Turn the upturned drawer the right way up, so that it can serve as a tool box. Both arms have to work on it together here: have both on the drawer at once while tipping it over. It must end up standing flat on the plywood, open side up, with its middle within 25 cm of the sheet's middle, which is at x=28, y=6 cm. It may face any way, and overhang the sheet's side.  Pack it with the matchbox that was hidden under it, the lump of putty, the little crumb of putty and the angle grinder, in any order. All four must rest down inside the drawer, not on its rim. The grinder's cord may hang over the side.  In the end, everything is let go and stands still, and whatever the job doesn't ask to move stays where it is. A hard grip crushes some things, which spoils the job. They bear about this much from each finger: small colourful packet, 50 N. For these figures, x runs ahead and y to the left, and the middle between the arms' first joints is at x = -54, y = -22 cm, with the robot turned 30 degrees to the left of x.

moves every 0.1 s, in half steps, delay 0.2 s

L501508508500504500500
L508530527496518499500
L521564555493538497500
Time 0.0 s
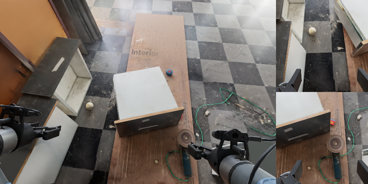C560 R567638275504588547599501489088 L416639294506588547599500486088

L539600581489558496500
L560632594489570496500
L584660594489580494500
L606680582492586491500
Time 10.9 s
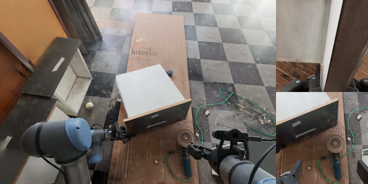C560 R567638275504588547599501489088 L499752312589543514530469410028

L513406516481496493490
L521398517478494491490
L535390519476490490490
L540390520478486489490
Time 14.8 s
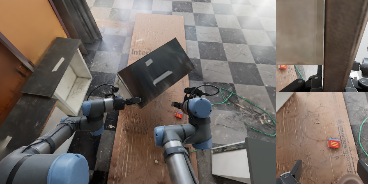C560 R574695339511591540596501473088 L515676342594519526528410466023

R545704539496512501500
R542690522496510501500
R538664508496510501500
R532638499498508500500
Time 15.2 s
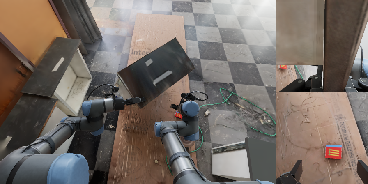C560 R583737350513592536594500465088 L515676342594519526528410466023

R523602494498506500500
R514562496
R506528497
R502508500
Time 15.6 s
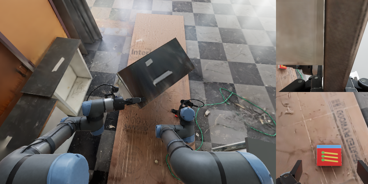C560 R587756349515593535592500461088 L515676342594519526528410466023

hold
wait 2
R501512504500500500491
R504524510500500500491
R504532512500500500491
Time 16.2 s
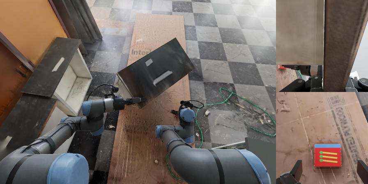C560 R587759349515593535592500461088 L515676342594519526528410466023

R506530511
R504530512
R504522510
R501518508
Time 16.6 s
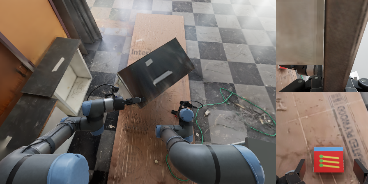C560 R588764351515593535592500461079 L515676342594519526528410466023

R503514506
R501510504498500500460
R500502500498500500460
R500498498500500500460
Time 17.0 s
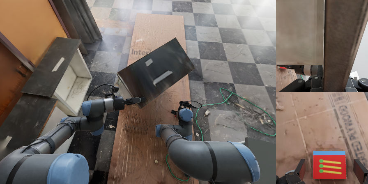C560 R589767352515593535592500461078 L515676342594519526528410466023

R500494500502500500460
R500492500500500500460
R500492500500500500460
R500480500500500500460
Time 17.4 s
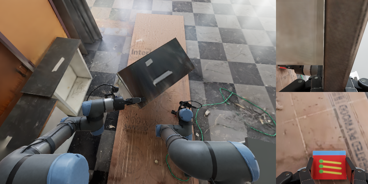C560 R589767352515593534592500461053 L515676342594519526528410466023

R500468502
R488452490
R478444479
R469446471
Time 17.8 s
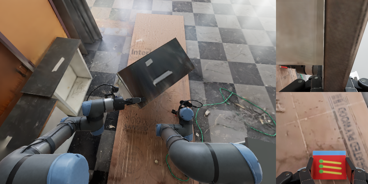C560 R589764352515593534592500461053 L515676342594519526528410466023

R469456469
R478476479
R490488489
hold
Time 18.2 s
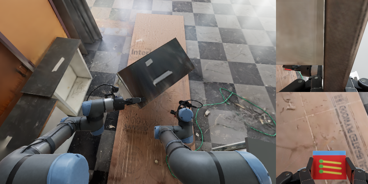C560 R584756347515593534592500461053 L515676342594519526528410466023

hold
R478504489
R421520462498502502490
R351538421
R305548373
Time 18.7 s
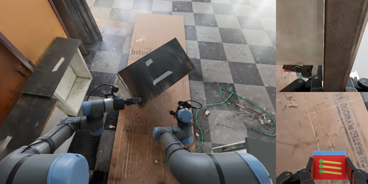C560 R581756345515593534592500461053 L515676342594519526528410466023

R301546336
R327534317
R368520323502500498490
R413506352
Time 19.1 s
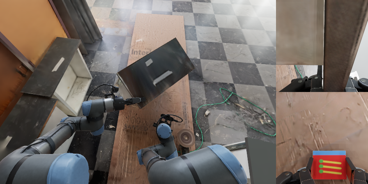C560 R544765317514593533592500460053 L515676342594519526528410466023

R452500404
R481498458
R494498491
hold
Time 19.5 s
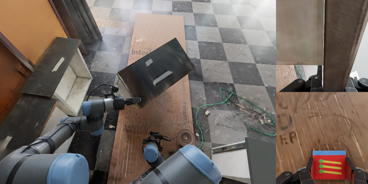C560 R533766298515593534592499460053 L515676342594519526528410466023

hold
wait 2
R502504500502498500525
R502508500502498500525
R502508500502498500525
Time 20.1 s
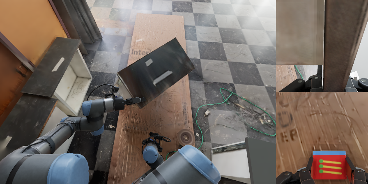C560 R532766297515593534592500460053 L515676342594519526528410466023

R500504500500498500518
R500480500500500500487
R500460498500500500483
R504426499505502507483
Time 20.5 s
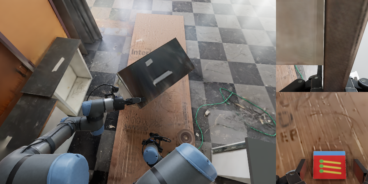C560 R533766297515592535592500462078 L515676342594519526528410466023

R508410501508500513500
R523396502513502520500
R533396505516502524500
R549400504519502527500
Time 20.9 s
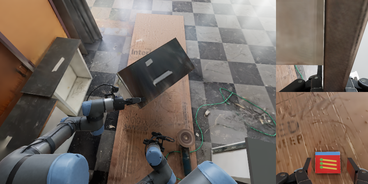C560 R534753297510592538592506461061 L515676342594519526528410466023

R556402505521502529500
R568410505521502531500
R574414506521502531500
R580422507521502531500
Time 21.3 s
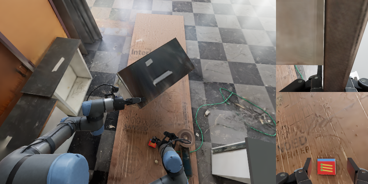C560 R542735298495587549588527462061 L515676342594519526528410466023

R580426507521502529500
R572440507518502525500
R564452506515502520500
R535474504508502511500
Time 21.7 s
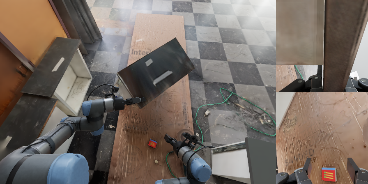C560 R558719299478576561580550466061 L515676342594519526528410466023

R515490504
hold
hold
R500494510502500502500
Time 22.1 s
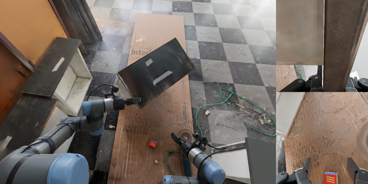C560 R563716300475573564577555467061 L515676342594519526528410466023

R501482534507504507500
R503464570514510512500
R505448607519516519500
R506432635526520526500
R508422653532522533500
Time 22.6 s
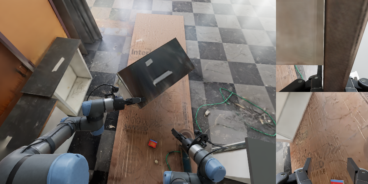C560 R563710310474566570572562468061 L515676342594519526528410466023

R510414662537522539500
R513412666537520543500
R514412662540518546500
R514420652540514550500
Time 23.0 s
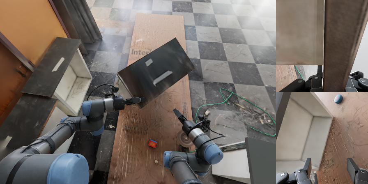C560 R564697336472546584554580474061 L515676342594519526528410466023

R514428636543508552500
R514442615543502552500
R513456591542498550500
R511472569540492546500
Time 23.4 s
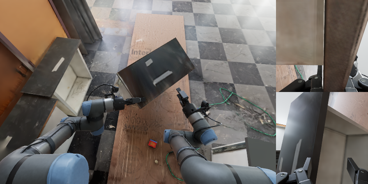C560 R567682363470513595524597494061 L515676342594519526528410466023

R508486547537488543500
R509498529532486537500
R506510513530484534500
R505518503525484528500
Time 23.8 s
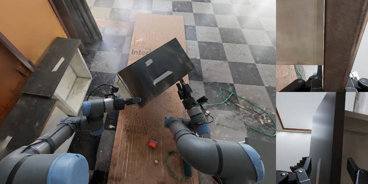C560 R569676375466479592494598520061 L515676342594519526528410466023

R502522498522486521500
R501520494514488514500
R501516496509492509500
R502510498503496504500
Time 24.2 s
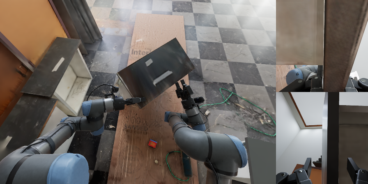C560 R569678376463459584476591534061 L515676342594519526528410466023

R500506500
R500504500
hold
hold
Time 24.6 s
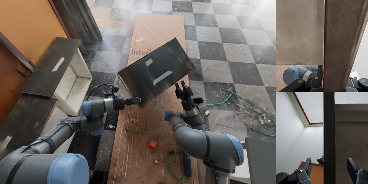C560 R569679375462456582473589535061 L515676342594519526528410466023

R495496509500500500485
R491490520500500500485
R488486526500500500486
R486486529
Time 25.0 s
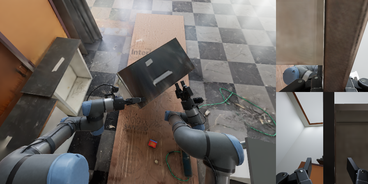C560 R569679377462456582473589535046 L515676342594519526528410466023

R488486526
R486486529
R488488526
R491492520
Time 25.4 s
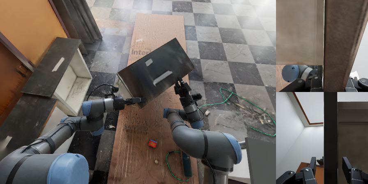C560 R567676381462456582473590535046 L515676342594519526528410466023

R494498513
R494498513
R496500511500502502460
R497500507500502502460
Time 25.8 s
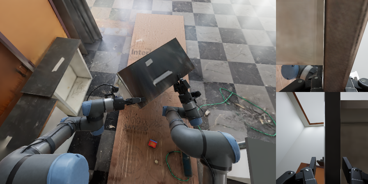C560 R565674384462456582473589535046 L515676342594519526528410466023

R500504502500500500460
R498504500498500500474
R500500500500500500479
R500500500500500500479
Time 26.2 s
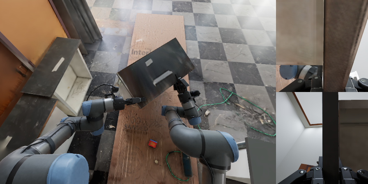C560 R565674385463456582472589535022 L515675342595519526528410466023

R500500500500498500479
hold
R503496504498500498490 L503494504498500498490
R503492508 L505490507497498496490
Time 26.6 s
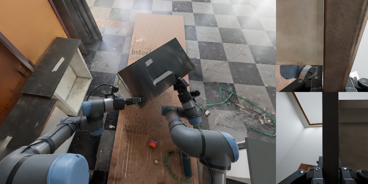C560 R565674385463456582472589535022 L515675342595519526528410466023

R506484513495498495490 L510482511495498495490
R508478513493496495490 L510478511495496495490
R508472515493496493490 L512476512493496493490
R508468515493498493490 L512476512493496493490
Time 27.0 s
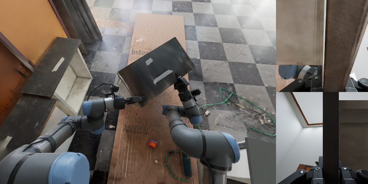C560 R565672387461460583474591532022 L516673343595518527526408469023

R510470513492498491490 L512480512491496493490
R510472511492498491490 L512480510491496493490
R500500500500500500490 L500500500500500500490
R500500500 L500500500500500500490
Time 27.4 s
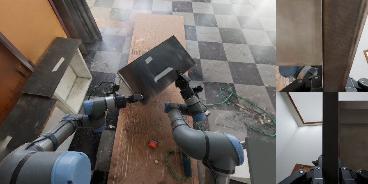C560 R566670389459463583476592530022 L517671344595516528524407472023

R493510495505500505490 L486524490505502503490
R498500502496498499478 L487516496
R505494491496498499478 L494514499
R500500488496498499478 L492514501
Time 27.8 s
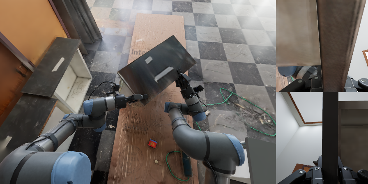C560 R566668389460462583476592531023 L518670343595515527523407472023

R496500490 L488516498
R501498496 L497502505
L505492507
R500496498 L514488510
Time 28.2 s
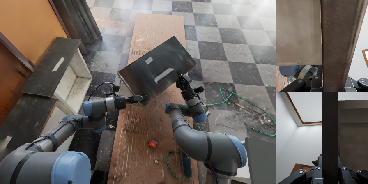C560 R566669387459463584476593529022 L517670342595515527522407472022

R500498500 L511490508
R501498506 L498496498
R504494512 L486500488
R501504504 L481508485
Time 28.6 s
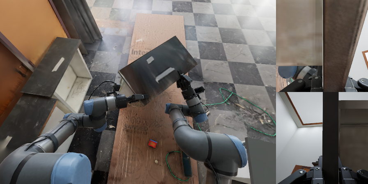C560 R567669388460463584476593529022 L519669343595515528523406473022

R509506503 L487504492
R510508498 L493504497
R500506502 L483508493
R505506503 L487504496
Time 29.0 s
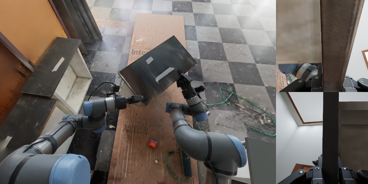C560 R567668388458463583476593529023 L518669341595515527523406474022

R504506501 L488506498
R504506501 L488504500
R502506502 L490508502
R502506502 L490506504
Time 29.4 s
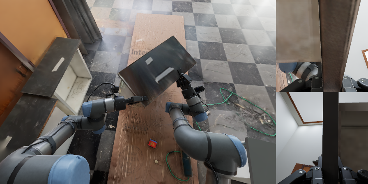C560 R567668388459463583476592530023 L517669340595515527523406473022

R505506503 L494506503
R501506504 L488506504
R505506503 L495506505
R502506502 L491506506
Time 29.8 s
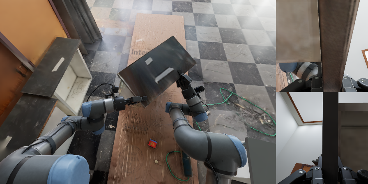C560 R567668388459463583476592530023 L517669340595515527523406473022

R505508503 L495506505
R502508502 L493508505
R505508503 L495506505
R502508502 L493506505
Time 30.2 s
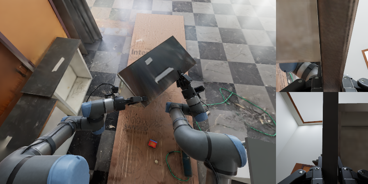C560 R567668388459463583476592530023 L517669340595515527523406473022

R502508502 L493508505
R500508502 L491508506
R502508502 L493506505
R503508504 L493506507
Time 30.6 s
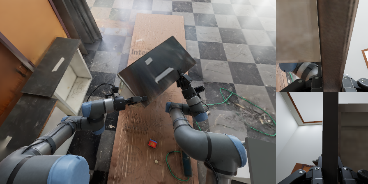C560 R567668388459462583476592530023 L517669340595515527523407472022

R503508504 L493506507
R503508504 L495506505
R502508502 L491508508
R502508502 L491508508
R502508502 L493508507
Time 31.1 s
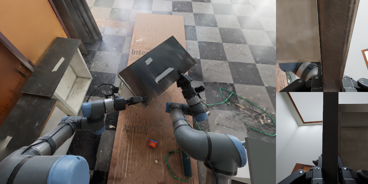C560 R567668388459463583476592530023 L517669340595515527523407473022

R500508502 L489508508
R503508504 L495508507
R500508502 L493508507
R502508502 L493508507
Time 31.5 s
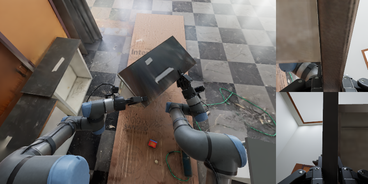C560 R567668388459463583476592530023 L517669340595515527522407472022

R500508502 L491508508
R502508502 L493508507
R502508502 L493508507
R500508502 L491508508
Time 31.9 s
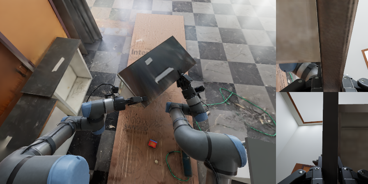C560 R567668388459463583476592530023 L517669340595515527522407472022

R501508504 L493508507
R498508502 L489508508
R500508502 L493508507
R500508502 L493508507
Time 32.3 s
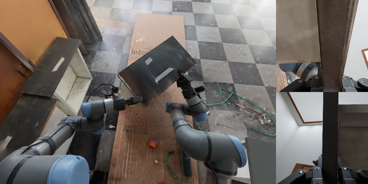C560 R567668388459463583476592530023 L517669340595515527522407472022

R500508502 L493508507
R500508502 L493508507
R500508502 L493508507
R500508502 L495508507
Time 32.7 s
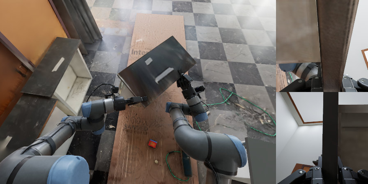C560 R567668388459462583476592530023 L517669340595515527522407472022

R500508502 L491508508
R500508502 L493508507
R500508502 L493508507
R501508504 L495506509
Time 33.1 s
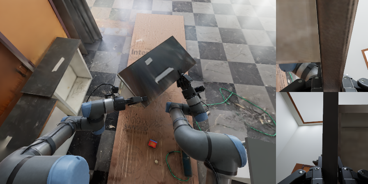C560 R567668388459462583476592530023 L517669340595515527522407472022

R503506506 L495506509
R503504508496500499490 L498504511
R503502508 L500502510498496498490
R506500509495500497490 L502500510
R507498507 L504500510496496499490
R507494507495498497490 L504498510496498499490
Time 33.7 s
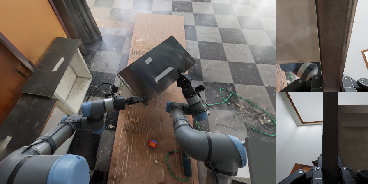C560 R567668389458464583477593529023 L517669340595514528522406473022

R507492507 L504496510
R507490507495498497490 L506492509497498496490
R509486507 L505492507497496496490
R509486505495498497490 L507492507495496497490
